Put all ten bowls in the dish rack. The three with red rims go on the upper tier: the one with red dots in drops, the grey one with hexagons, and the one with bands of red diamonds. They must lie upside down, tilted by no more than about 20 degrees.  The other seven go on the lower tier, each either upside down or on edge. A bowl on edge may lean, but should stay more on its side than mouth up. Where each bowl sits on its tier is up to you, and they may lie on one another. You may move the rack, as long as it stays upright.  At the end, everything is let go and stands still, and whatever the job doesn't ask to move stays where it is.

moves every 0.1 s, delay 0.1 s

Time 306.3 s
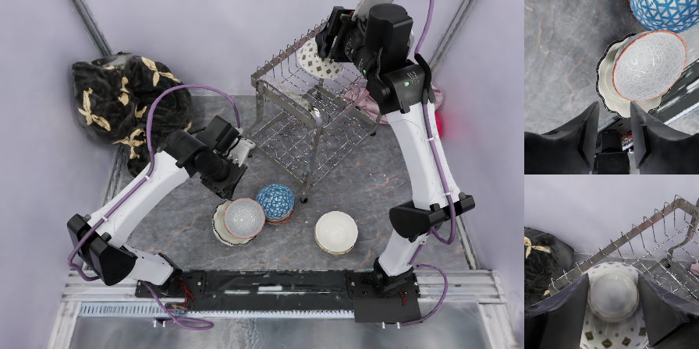C560 R536615409473512596594524524051 L470691345525595520576494435032

R512519530499502491490 L497519497490501508500
R511532535497502489490 L497518496490501507500
R512538537495502487490 L497517495491501507500
R513537538496502487490 L498517495490502507500
R514542539495502487490 L499521496492501505500
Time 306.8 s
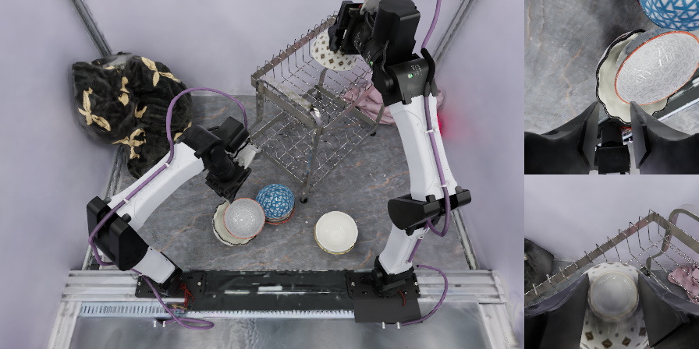C560 R543617417478511597597515520051 L470698345516598509576493435032

R515541536495502488490 L500521496495501503500
R512536529496501490490 L500518496
R508535525496500491490 L501520496
R505536523495500492490 L502520497
R503536521495499494490 L502518497
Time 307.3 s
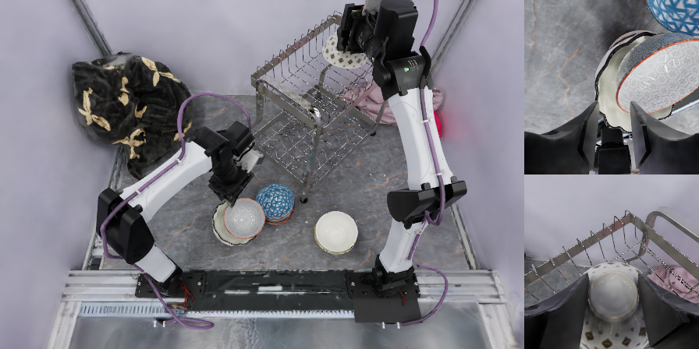C560 R550624425484514598599504516051 L470704345512599504576493435032

R499535518495499495490 L502514497
R498536517495499496490 L501510497
R497533513495499497490 L501507496
R498526511496499498490 L501507495
R498522507497500498490 L500507495
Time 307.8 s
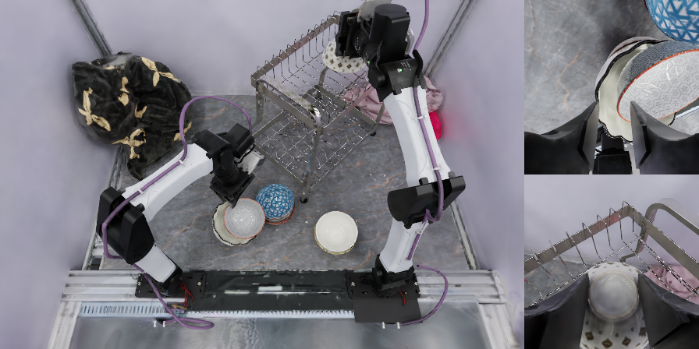C560 R550631429484517597599501517051 L470706346513599505576493435032

R499519504 L500507494
R499519504 L499506495
R501514501 L500503496
R502505499 L501501498
R502502499
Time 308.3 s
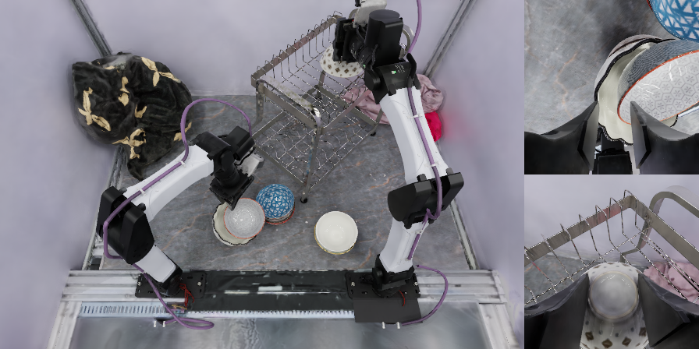C560 R550636430483519597599501517051 L470708345512599503576493435032

R501503498
R501504498
R501505498
R502503498
R501503499
